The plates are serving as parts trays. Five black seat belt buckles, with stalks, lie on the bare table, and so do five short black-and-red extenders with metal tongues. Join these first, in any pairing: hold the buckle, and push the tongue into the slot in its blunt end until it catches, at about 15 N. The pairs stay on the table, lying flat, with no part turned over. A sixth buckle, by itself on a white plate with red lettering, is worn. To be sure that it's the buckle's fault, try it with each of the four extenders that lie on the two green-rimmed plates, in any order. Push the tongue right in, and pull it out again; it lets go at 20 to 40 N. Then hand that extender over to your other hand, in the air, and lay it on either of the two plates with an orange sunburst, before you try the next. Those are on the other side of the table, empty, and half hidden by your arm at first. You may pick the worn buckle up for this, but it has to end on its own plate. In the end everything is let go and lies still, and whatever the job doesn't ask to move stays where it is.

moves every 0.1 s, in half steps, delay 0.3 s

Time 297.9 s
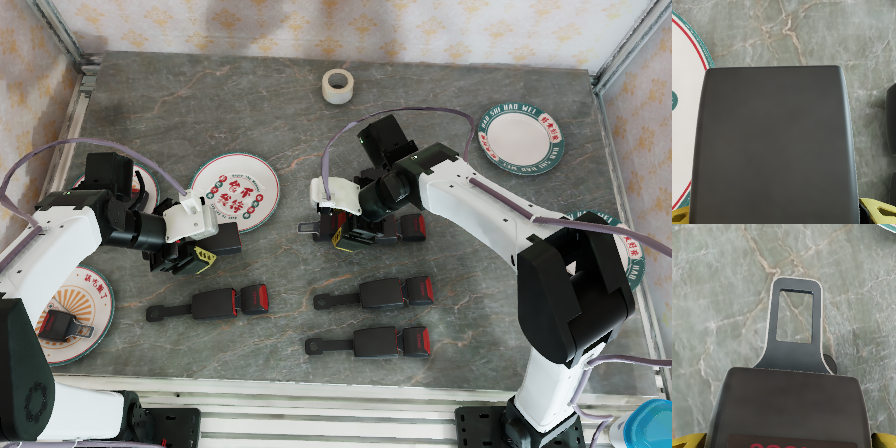C567 R503689336444582495496503600053 L450689328563576515525499403049

hold
hold
hold
R497476485502484507490 L509492502512510486490
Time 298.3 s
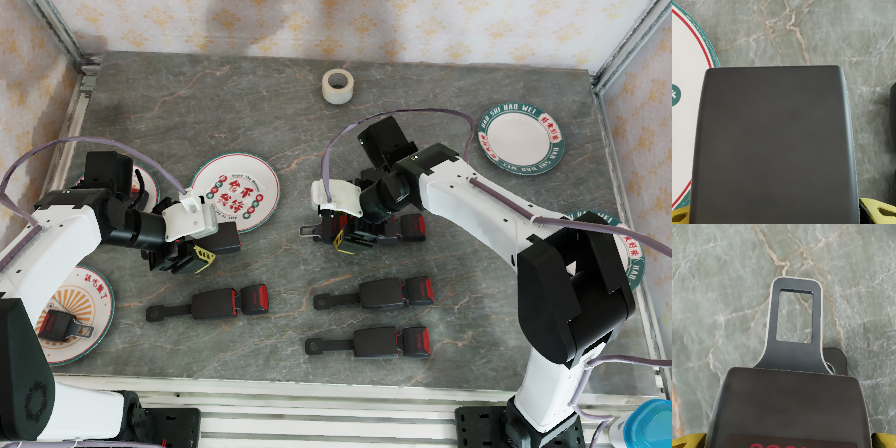C567 R504690335444583494496505600053 L450689328562577515526498403049

R496452468504468514490 L515484507521518473490
R500444450506454521490 L523492535518518463490
R500440442507448529490 L529502562512516461490
R482452456502444531490 L539504596510516464490
R466468469495442530490 L544496619513514466490
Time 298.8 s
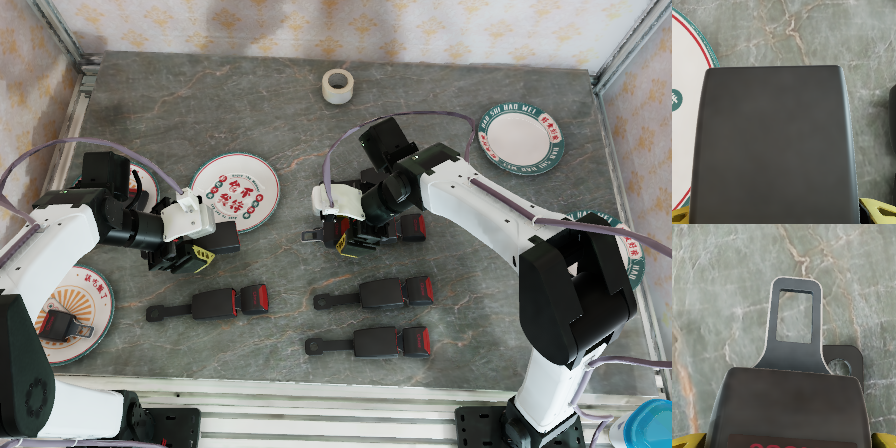C567 R505689332445583490488504599053 L450689329566574515524498403049

R434478507494446529490 L549486631520516470490
R407496539492450525490 L553486632525516474490
R403510549493460520490 L553496608523516480490
R407512541493466518490 L548508586520514483490
